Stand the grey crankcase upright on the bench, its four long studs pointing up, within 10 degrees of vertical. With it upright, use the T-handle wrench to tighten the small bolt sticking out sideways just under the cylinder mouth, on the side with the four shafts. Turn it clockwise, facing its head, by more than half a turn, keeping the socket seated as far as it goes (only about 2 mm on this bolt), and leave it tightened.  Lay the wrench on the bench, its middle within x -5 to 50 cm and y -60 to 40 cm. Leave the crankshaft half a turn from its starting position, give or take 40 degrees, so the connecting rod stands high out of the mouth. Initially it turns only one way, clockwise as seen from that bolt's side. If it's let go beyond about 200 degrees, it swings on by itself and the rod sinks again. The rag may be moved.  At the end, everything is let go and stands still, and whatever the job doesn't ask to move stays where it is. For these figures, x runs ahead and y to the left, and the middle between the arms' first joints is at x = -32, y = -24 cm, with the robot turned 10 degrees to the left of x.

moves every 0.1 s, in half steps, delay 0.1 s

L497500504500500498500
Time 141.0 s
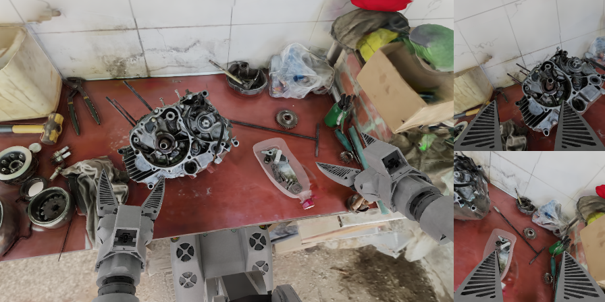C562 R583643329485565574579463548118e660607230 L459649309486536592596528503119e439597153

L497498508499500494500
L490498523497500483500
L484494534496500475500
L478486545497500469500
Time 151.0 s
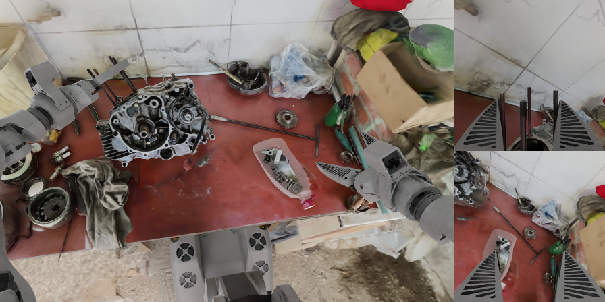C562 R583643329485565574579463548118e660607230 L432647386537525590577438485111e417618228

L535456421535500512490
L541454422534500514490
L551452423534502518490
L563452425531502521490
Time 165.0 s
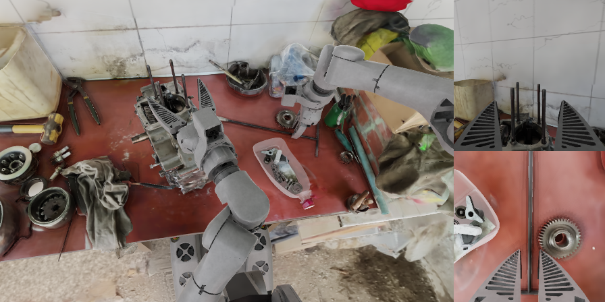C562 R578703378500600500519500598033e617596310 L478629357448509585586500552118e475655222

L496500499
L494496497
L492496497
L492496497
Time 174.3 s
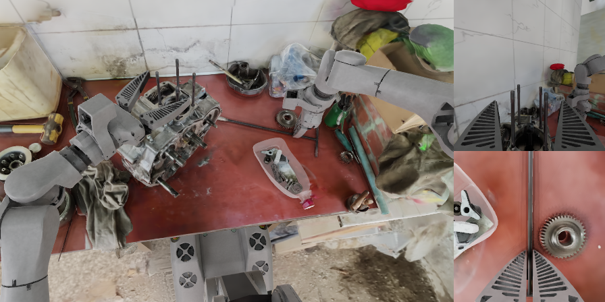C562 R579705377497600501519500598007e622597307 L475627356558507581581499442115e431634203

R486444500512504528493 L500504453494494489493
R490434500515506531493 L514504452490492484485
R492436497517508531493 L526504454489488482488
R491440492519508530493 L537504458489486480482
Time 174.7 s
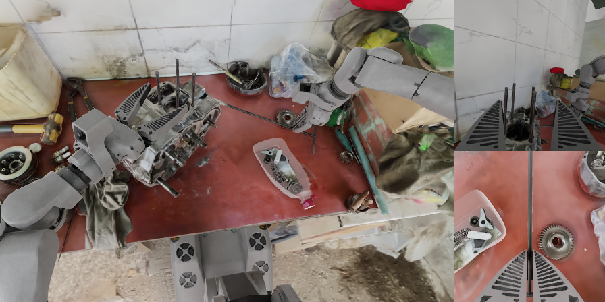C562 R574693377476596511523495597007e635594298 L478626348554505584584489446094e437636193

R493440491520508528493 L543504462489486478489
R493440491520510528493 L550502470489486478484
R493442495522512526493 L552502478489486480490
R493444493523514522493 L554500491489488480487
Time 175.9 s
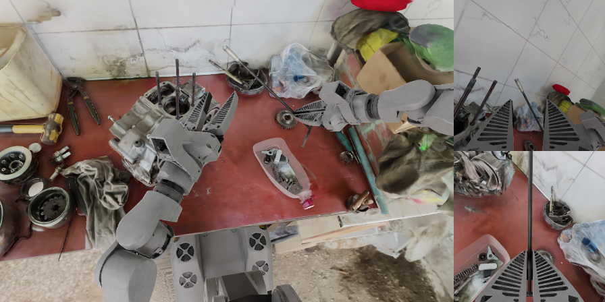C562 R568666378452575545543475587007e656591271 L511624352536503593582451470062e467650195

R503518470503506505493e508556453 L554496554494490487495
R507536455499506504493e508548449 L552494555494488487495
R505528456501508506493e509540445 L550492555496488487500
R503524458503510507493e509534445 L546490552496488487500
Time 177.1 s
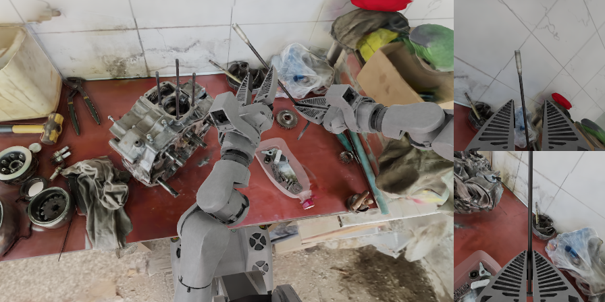C562 R566658375452563562556468576007e658601257 L533622370526504597574435483057e481655216

R494492487507510505493 L512500516496496497500
R497484495509512506493 L512500516
R495492495506506503493e489544480 L509498510e497500518
R499496496504504501493e486546484 L505500509500498498500
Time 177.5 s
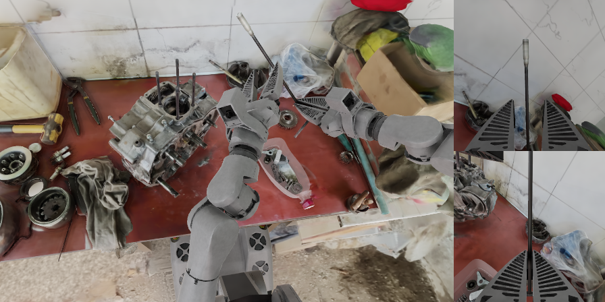C562 R565658373454559567561466572007e657607253 L535622372524505597574434485057e481655220

R498486502506504503493 L501500506
R499488504
R501498504
R501496504
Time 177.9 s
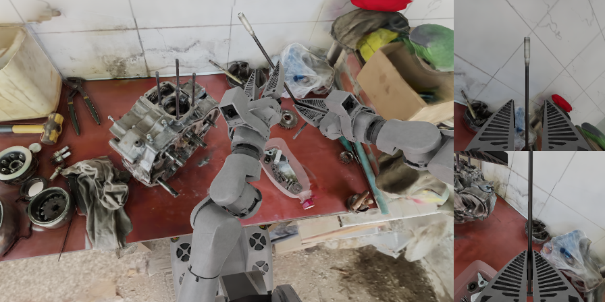C562 R565656373455557568563466570007e656612251 L536622373524504597573433485057e481655221

R501496504
R501494504
R501494504
R501496504
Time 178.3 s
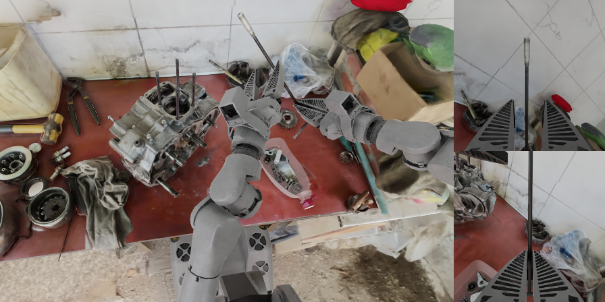C562 R565656373455557569563466570007e656612251 L536622373524504597573433485057e481655221

R502498502
hold
hold
hold
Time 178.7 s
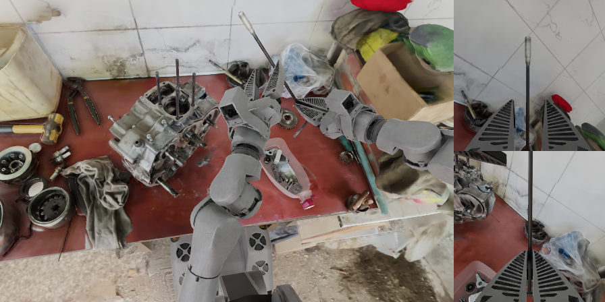C562 R565656374455557569563465570007e656612251 L536622373524504597573433485057e481655221

hold
L501500508
L503502517
L507504530500498500495
Re486530500 L510504540500500500495
Re484534499 L515502545
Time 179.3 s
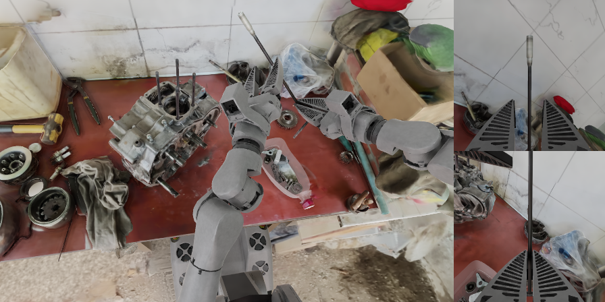C562 R566656374455557569562465570007e655613251 L536623378523505597574434486052e482654225

R496498499 L517500545
L515498535e491494541
L510498524e484494534
Re488522500 L508500511500500500460
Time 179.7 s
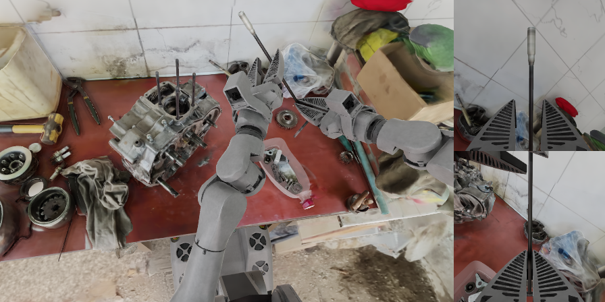C562 R565656374455556569563465570007e654616251 L537623386523504597574434486052e482654232

Re490520500 L508500503500500500460
L508500499500502500467
L506502499500502500492
L507502497500502500492
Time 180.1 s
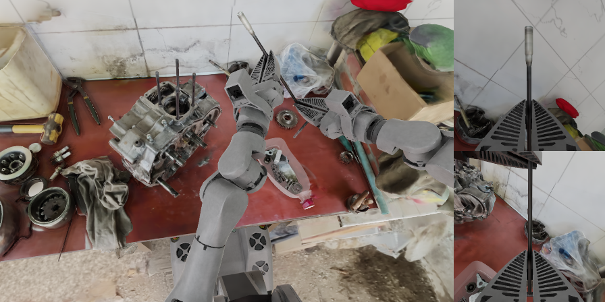C562 R565656374455557569563466570007e653618251 L538623386522504597574434486008e481653234

L507502497500502500492
R500500500500500498540 L504502499
R500500500500500498540 L504502499
R500502500500500500533 L504500499
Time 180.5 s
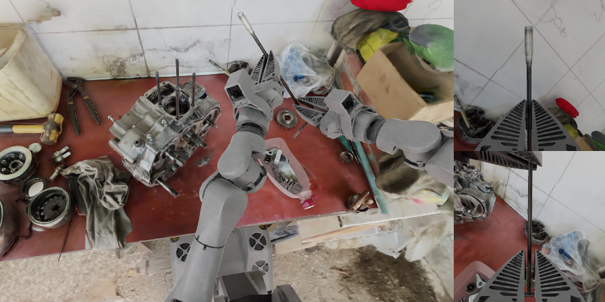C562 R565655374455556569563465570039e653618251 L538623386523504597574434486008e481653234

R502504498500500500509 L504498499
R500504498
hold
hold
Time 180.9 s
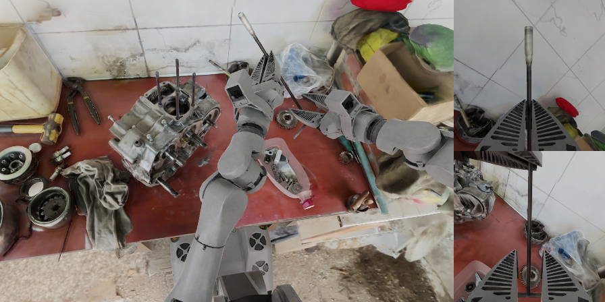C562 R565656374455556569563465570047e653618249 L538623386523504597574434486008e481653234

hold
R497490493504496501500
R494478489508490499500
R493464470517482497500 L499502496498500498492
R493452456525474494500 L499504494
R501468433528472490500 L494510489497502495492e485502491
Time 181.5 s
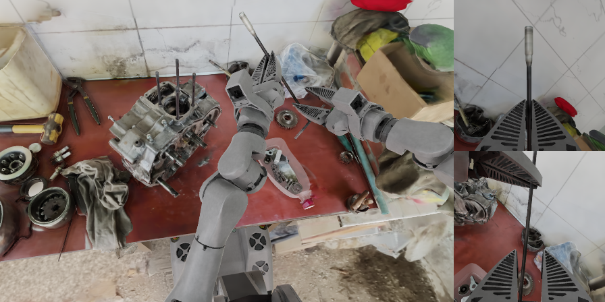C562 R565644371448547571553453570047e654617240 L539623386524504597573433485008e480653233

R513478423531474487500 L492514487495502493492e482502487
R525490413531480483500 L483520479493502491492
R535494409534482479500 L485522471492504487492
R544504406533486475500 L486530461490508484492
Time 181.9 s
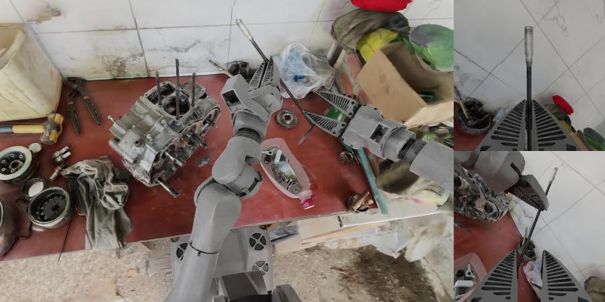C562 R570638357442535574534429561047e653616217 L538625381527506596567427486008e478654228

R550512405533488473500 L489536454489510482492
R548516407531490473500 L488540449487510480492
R548522409529492474500 L491540446487510480492
R545524412526494476500 L489540445487510480492
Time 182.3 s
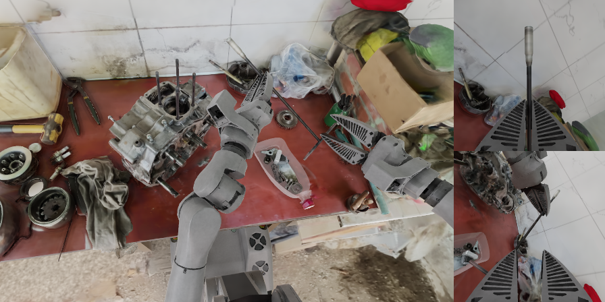C562 R579639340443529577513411543047e645611192 L536631372536509593554417487008e476655218

R543524414526494478500 L491540446487510480492
R536526415526492480500e425498425 L491540446487510480492
R530528416523492482500e419514438 L491540446487512478492
R521522422524490488500 L486542447485512477492
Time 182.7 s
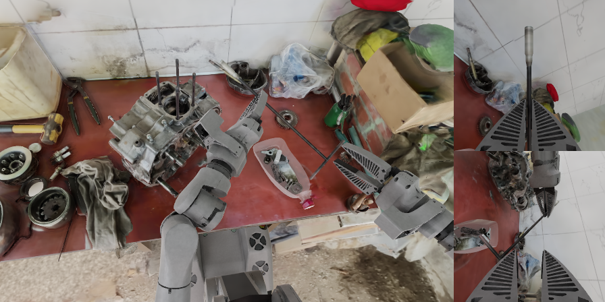C562 R585645323442523578495403525047e634608177 L534637361544510589539409490008e474654207

R513520423524488490500 L486542447485512479492
R502520429521486493500 L486540449487510480492
R497516435519486495500e446536493 L484540451487510480492
R491512446516486499500e455540501 L481542456487510482492
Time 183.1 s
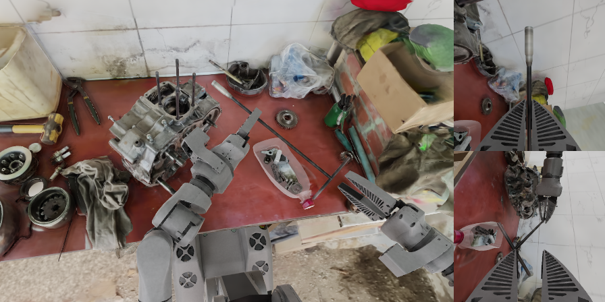C562 R585649307434516574486401509047e623612172 L531644351553509584524403496008e470652199

R487506455516488503500 L482538463488510484492
R482506461514486502500 L483534469488510484492
R476506462512486504500 L483532471490508484492
R469506465513484506500 L480530472490508486492
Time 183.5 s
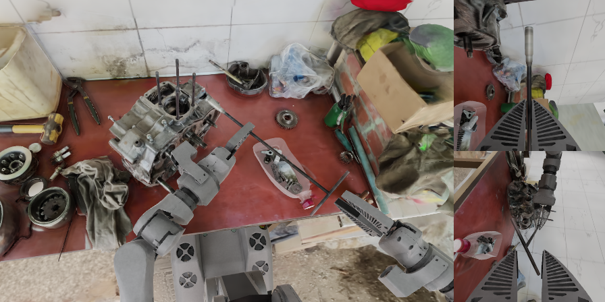C562 R581651298427508568487401498047e618617173 L527649345559508580511401501008e466650194

R463506464515482507500 L480530472490508486492
R475504480514490502500 L487526482493506493492
R492500497512500498500 L492518489497502495492
R500498502508504499500 L495508495
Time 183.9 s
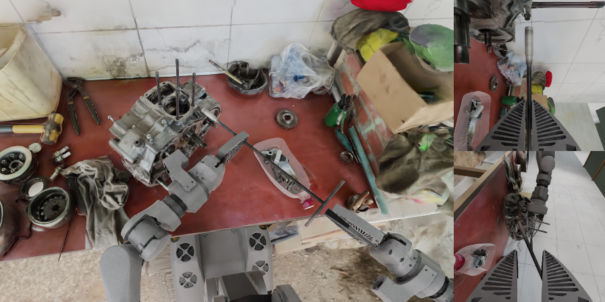C562 R576653293422501563490401489047e617619174 L525652341563507578505400505008e463649193

R500496502 L496506497
Re506496499
Re508496499
hold
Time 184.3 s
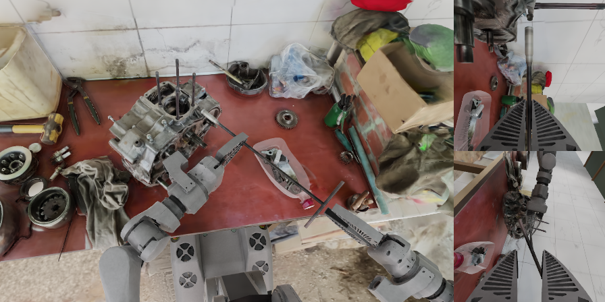C562 R576653293423500564489401487047e616619174 L525653341563507578504400505008e463649192

hold
hold
hold
hold
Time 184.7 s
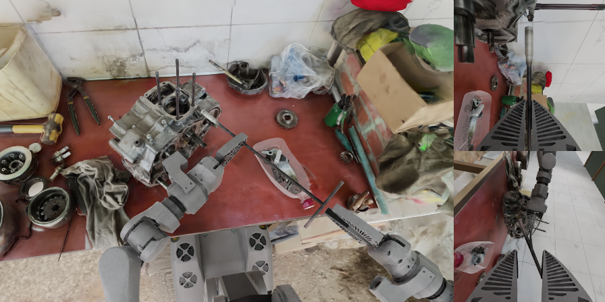C562 R576653293423500564490401487047e616619174 L524653341563507578504400506008e463649192

hold
L500500502
L498498502
L495498503
L495498505
L495498505
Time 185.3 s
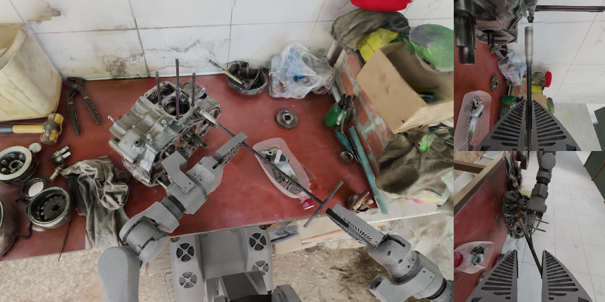C562 R576652293423500564490401487047e617619174 L524653341563507578504400506008e462649193

L495496503
L497498504
hold
hold
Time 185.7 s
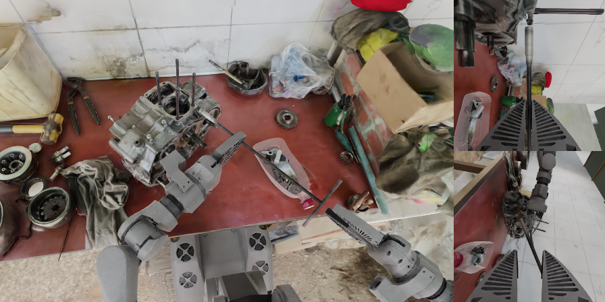C562 R576652293423500564490401487047e617619174 L523652342563507578504400506008e462649193

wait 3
L497500504
L495500507
L492500509500498502492
L493500507
L493498507
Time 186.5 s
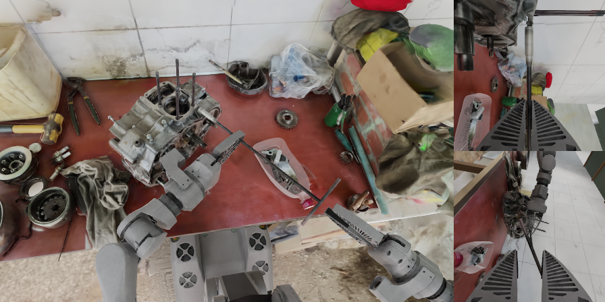C562 R576652293423500564490401487047e617619174 L523652343563507578505400506008e461649194

L490500509
L488500510
L490500509
L491502507
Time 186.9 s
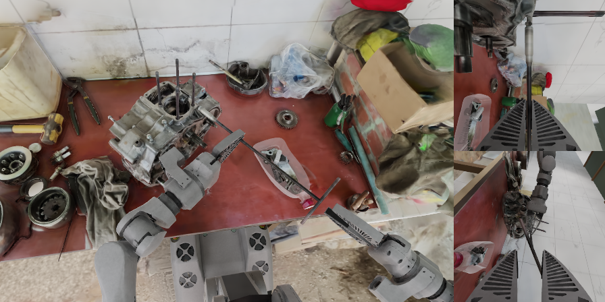C562 R576652293423500564490401487047e617619174 L522652343563507577505400506008e461649195

L491502505
L491502505
L491502505
L493502505
L500500500500500500492
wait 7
L496500497
L492500497
L490500500
L492500501
L496500501
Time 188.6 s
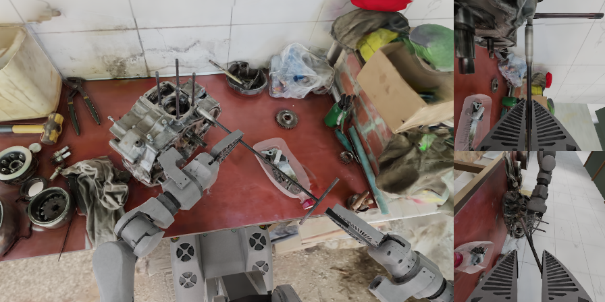C562 R576652293423500564490401487047e616619173 L522652343563507577504400506008e460649195

L496500501
L496500501
L495500503
L495500503
L496500501
L500500500
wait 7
R495500503503500496500
R491500507505500495500
R482504513512500488495
R475504518517500483495
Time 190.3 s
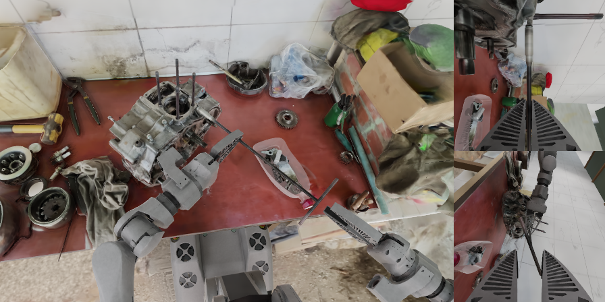C562 R574653294423500563486402483046e615619173 L521652343563507577505400506008e460649195

R468496523524500480491
R465494527526502478494e489498494
R467494527524502480492e495494493
R472500522520502479495
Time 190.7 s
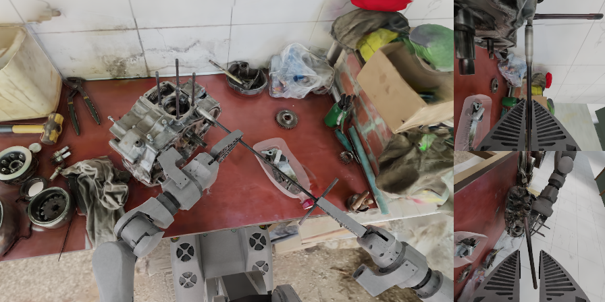C562 R567651299423501564472410468034e612620173 L521652343563507577505400506008e460649195

R481502515514500486500
R488500512510500491500
R495500507505500495468e506494499
R499502504503502496468e509492497
